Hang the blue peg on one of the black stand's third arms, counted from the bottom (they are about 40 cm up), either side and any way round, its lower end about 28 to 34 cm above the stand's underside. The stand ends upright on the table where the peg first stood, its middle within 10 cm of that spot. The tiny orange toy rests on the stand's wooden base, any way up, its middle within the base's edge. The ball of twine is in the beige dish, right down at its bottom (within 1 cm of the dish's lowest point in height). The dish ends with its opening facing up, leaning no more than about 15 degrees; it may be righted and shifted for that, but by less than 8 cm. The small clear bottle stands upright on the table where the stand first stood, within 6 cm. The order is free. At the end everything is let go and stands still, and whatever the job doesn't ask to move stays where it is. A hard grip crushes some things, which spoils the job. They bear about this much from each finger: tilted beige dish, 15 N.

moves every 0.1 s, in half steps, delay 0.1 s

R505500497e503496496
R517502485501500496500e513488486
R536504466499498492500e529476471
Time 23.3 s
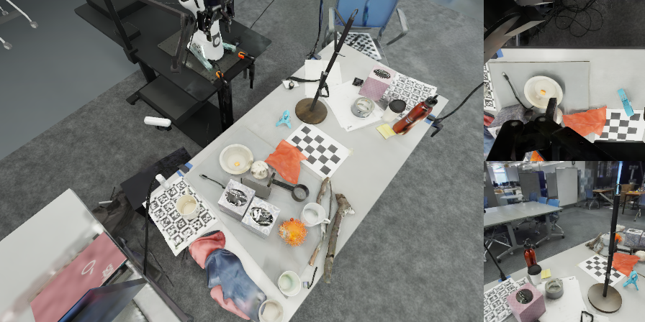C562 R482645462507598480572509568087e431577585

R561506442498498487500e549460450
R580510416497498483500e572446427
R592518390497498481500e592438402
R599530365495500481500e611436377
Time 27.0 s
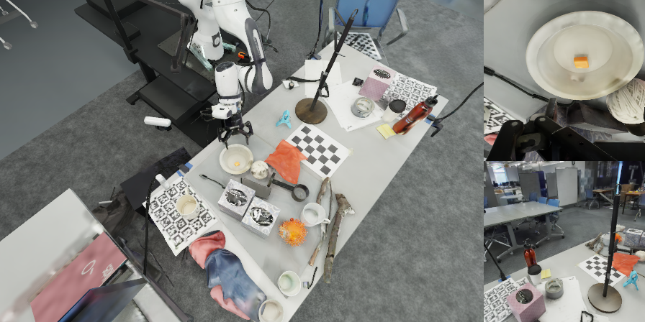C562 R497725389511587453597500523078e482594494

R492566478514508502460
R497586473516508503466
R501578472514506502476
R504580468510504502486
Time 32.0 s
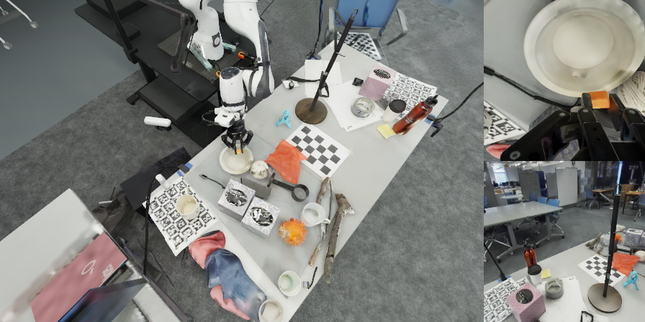C562 R500724385508592461598500519023e493595498

R550474574500478502490
R552464584500476502490
R551462590497474504490
R551462592497474504490
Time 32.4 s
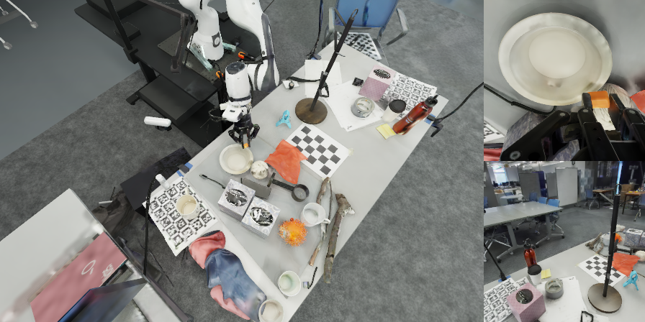C562 R510722396512592464596499529023e493590503

R549464592497472504490
R530470570497478504490
R529472568497478504490
R531474568497478504490
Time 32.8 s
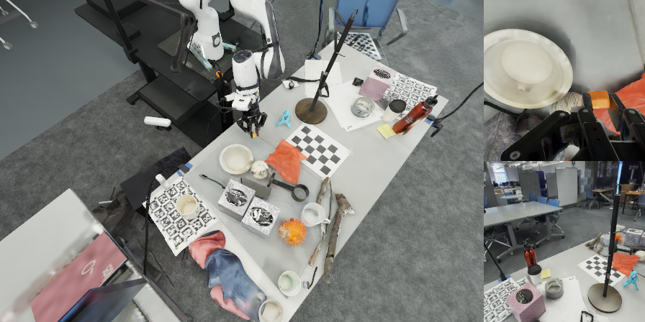C562 R517720405515593466593499538023e492586509

R540474576497476504490
R530478562497480504490
R533478565497478504490
R537478567497476504490
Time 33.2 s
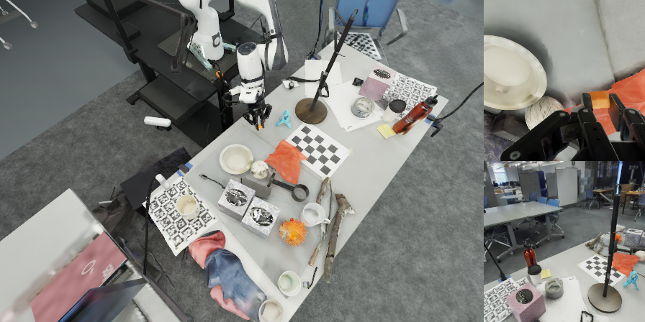C562 R524718414518593468589499547023e491582513

R544478575497474504490
R532482558495480503490
R536482561495478503490
R538484561495476503490
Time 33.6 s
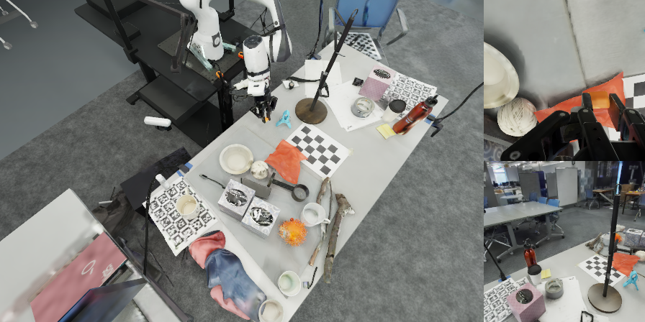C562 R532717423521593471583499555023e491579518

R547486569497474504490
R533486555496480501490
R537488555496478501490
R541490558496476501490
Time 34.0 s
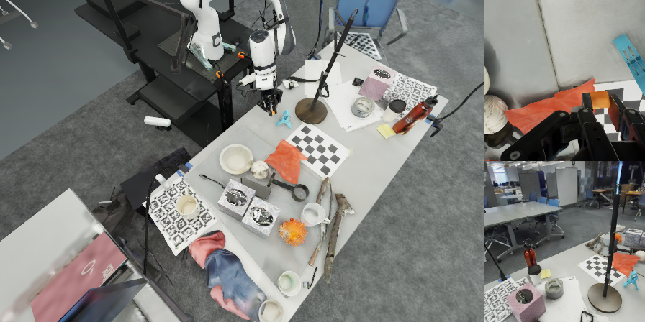C562 R540716432523594474577499564023e492578521

R548492565497474504490
R536492551495478503490
R540496552495478503490
R543500554498476502490
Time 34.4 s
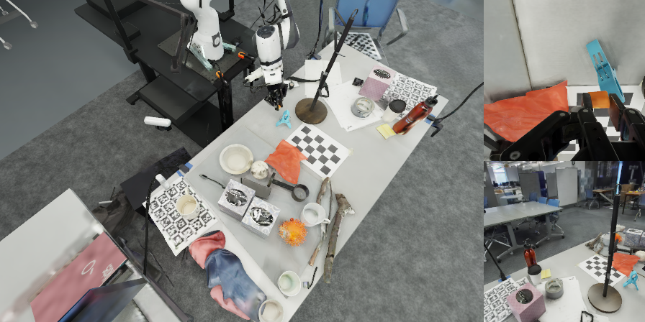C562 R548717441525594477570499572023e492577524

R552502560498472502490
R539500545496478501490
R541506544498478502490
R545512544497474504490
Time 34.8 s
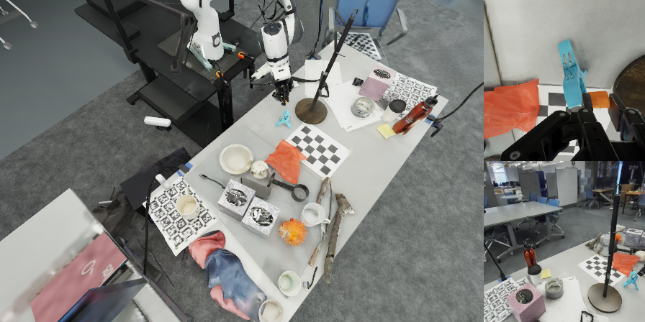C562 R557718450527594481560499580023e494577525

R554518550497472504490
R542518538497478504490
R549528535497476504490
R555534532497474504490
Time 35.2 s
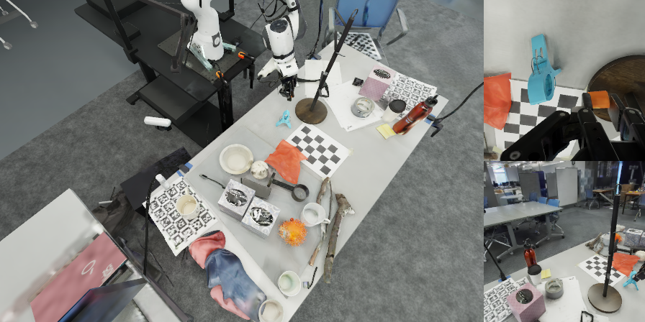C562 R564720458528595485551499586023e496578526

R566542532497472504490
R553536519498478502490
R554548514498480502490
R555558510498480502490
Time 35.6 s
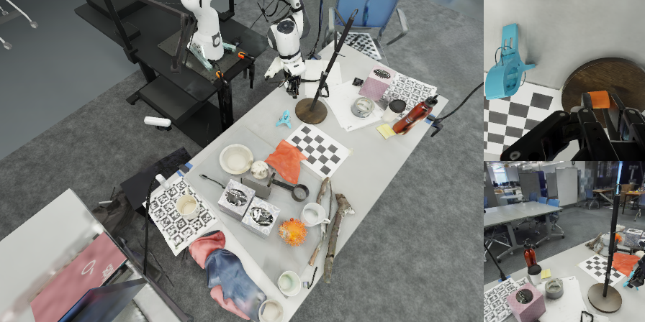C562 R572724464529595489541498591022e501581524

R559566508498480502490
R559580502496482501490
R556590494496486501490
R545584486494490501490
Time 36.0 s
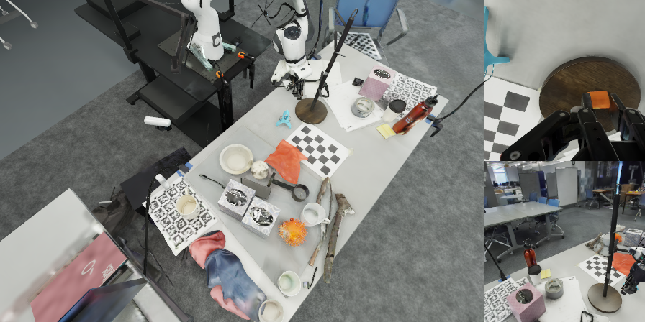C562 R580734468528596492534498594022e507588521

R536576480494492499490
R528566477494494499490
R523552476494496497490
R519544475
